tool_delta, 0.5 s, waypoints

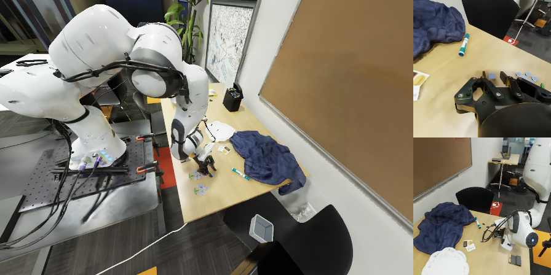R 113 726 381, 65 65 -38, -50 0 -86, 48. Camera 754, 7 73 68, 99 -10 0

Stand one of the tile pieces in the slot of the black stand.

R491502511500498499501
